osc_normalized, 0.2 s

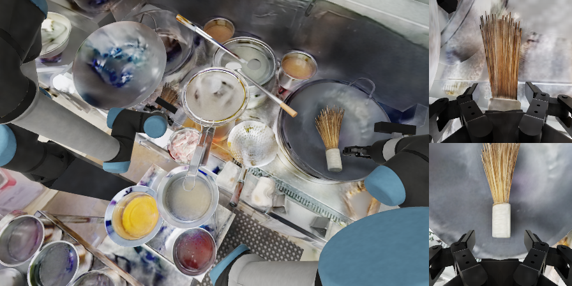R 577 -511 279, 27 11 -96, 38 -92 0, 69. L 428 271 101, 46 50 -73, 13 -85 -50, 64. Camera 140 -200 929, 32 19 -93, 51 -86 0

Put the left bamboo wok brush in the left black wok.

[0.000, 0.000, 0.000, 0.000, 0.000, 0.000, -0.63, 0.020, 0.013, -0.027, -0.003, -0.001, 0.003, -0.51]
